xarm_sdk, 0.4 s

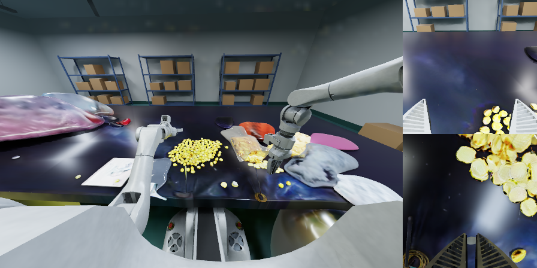R 209 -369 74, 0 0 -100, 29 -96 0, 12. L 521 230 189, 92 -1 -40, -1 -100 -1, 119. Base. Camera -244 24 566, 88 -1 -48, -1 -100 -1
right.set_servo_cartesian([208.6, -369.5, 73.6, 180.0, 0.1, 16.9])
right.set_gripper_position(88)
left.set_servo_cartesian([520.9, 230.0, 188.6, -178.3, -66.4, -2.4])
left.set_gripper_position(841)
base.move(0.0, 0.0, 0.0)

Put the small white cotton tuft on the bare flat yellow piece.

right.set_servo_cartesian([196.4, -315.7, 123.8, 180.7, 0.8, 20.2])
right.set_gripper_position(73)
left.set_servo_cartesian([521.0, 230.0, 188.4, -178.3, -66.4, -2.4])
base.move(-0.1, -0.2, 0.0)
